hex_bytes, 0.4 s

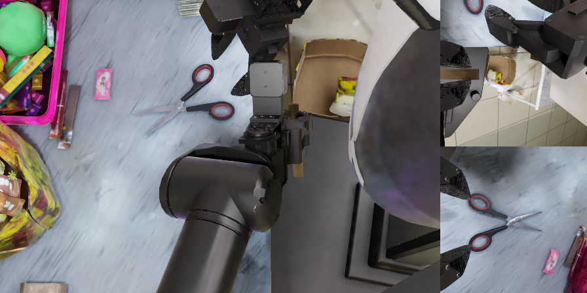R 8 900 407, -40 90 -19, -43 -1 90, 70. L 125 881 322, 29 77 57, 95 -27 -13, 16. Camera 966, 0 96 29, 100 0 0

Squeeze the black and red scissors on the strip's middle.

7F97F88058087FD8023DB881865A1C9A2A6C7E1FBA
